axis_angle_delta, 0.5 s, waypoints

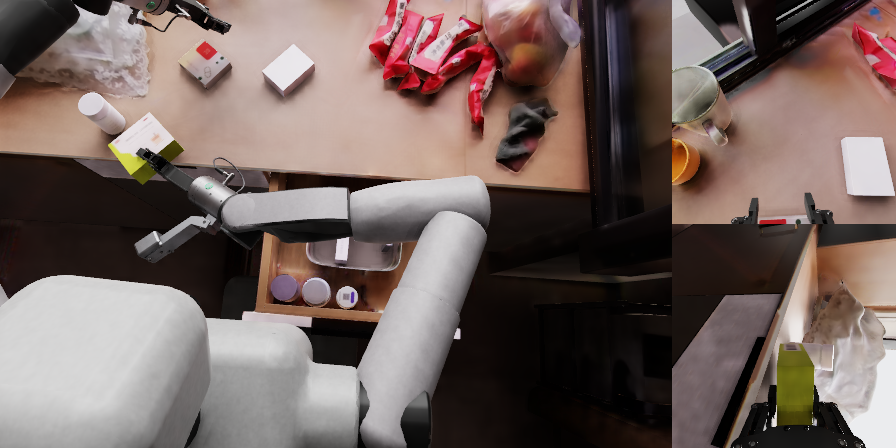R 361 202 48, 48 82 -31, 21 23 95, 34. L 636 109 95, 42 -32 -85, -61 -79 -1, 51. Camera 108 -161 759, 22 2 -98, 7 -100 0

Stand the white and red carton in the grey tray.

right position: 0.2 -0.1 1.5; rotation: 0.25 -0.81 -0.53 0.4; gripper: 3.1
left position: 0.0 0.0 0.0; rotation: -0.93 -0.14 -0.34 0.1; gripper: 5.0
